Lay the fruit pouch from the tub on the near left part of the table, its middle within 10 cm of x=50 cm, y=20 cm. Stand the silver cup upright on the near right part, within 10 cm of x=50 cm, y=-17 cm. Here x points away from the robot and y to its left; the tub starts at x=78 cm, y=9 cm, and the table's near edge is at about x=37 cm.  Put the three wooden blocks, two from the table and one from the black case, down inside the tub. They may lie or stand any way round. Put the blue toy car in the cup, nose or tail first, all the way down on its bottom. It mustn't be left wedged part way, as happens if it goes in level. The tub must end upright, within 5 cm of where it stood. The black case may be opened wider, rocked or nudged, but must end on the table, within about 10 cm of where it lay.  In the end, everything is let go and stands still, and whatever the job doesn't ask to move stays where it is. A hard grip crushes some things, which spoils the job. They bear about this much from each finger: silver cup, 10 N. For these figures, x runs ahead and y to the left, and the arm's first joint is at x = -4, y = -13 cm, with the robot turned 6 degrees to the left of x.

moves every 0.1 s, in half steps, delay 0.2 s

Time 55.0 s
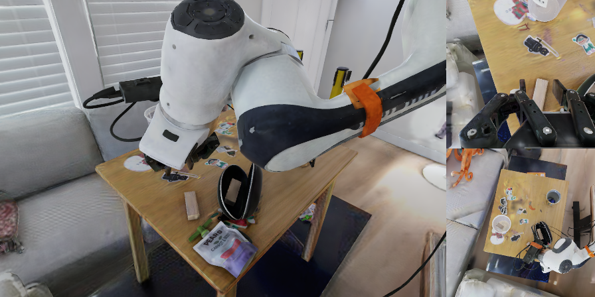C532 R480586355478586546591500542046e612509329

R542532470507504505500
R533506490507502505500
R527492500507502505500
R523488503508502506500
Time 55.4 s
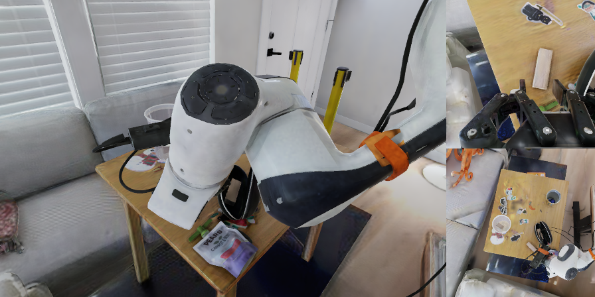C532 R484596347480586547592499540046e612509327

R523488503507502505500
R523490501507500505500
R520494499505500503500
R518498498
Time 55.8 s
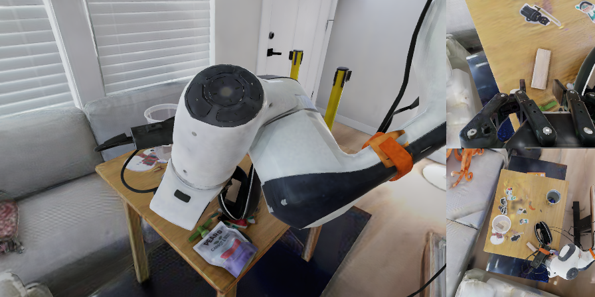C532 R485595348479585549592500540046e614508327

R512502499
R504504501
R498504502
R495504503
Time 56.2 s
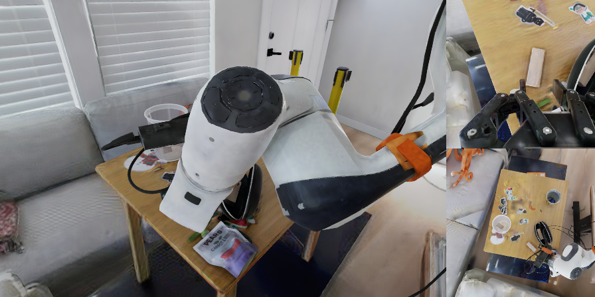C532 R488594347478584550592500540046e616506326

R494502501
R494502499
R494502499
R494502499
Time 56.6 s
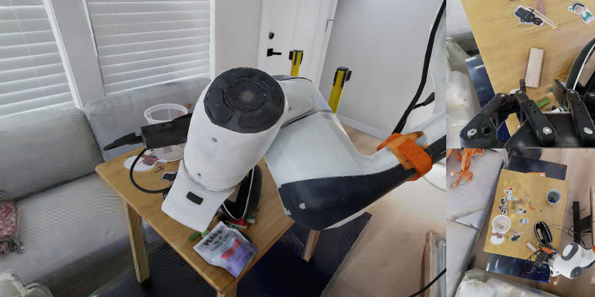C532 R488594348478584550592500540046e616506326

R494502499
R494502499
R494502499
R494502499
R494502499
R494500499
R496500501
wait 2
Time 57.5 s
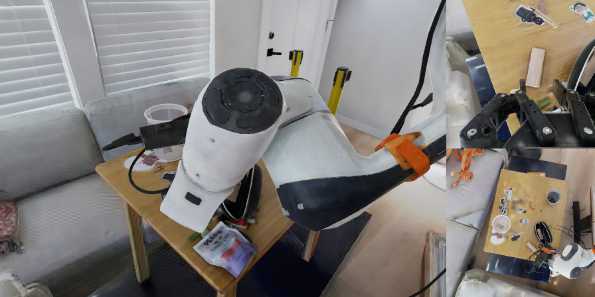C532 R487595347478584550592500540046e616507326

hold
hold
R497518507502510500511
R495536513502522500511
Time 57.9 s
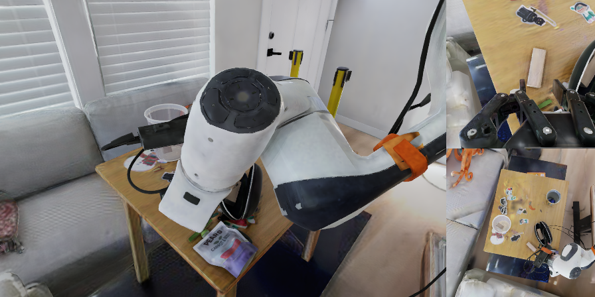C532 R487595347478584549592501540046e615507327

R492554518502522500508
R490566521502518500500
R492558518502512500500
R493544516502508500500
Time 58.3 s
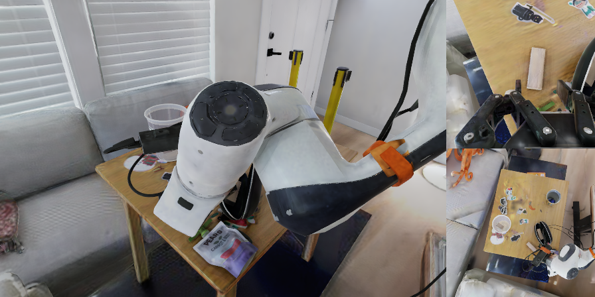C532 R486601349482584551594500533057e612509327

R494522510
R495506503
R496498501501504504460
R498496500501502504460
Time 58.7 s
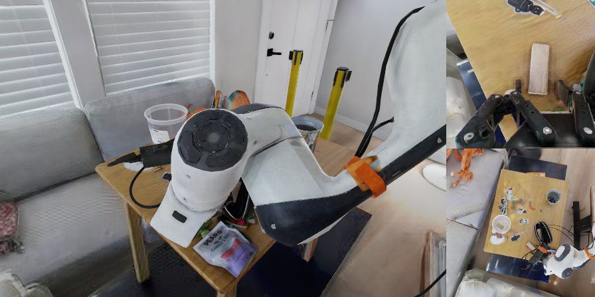C532 R485607351484584551595499531057e608511328

R500498500500502502460
R500500500500500502470
R502500498500500502480
R502500498500500500487
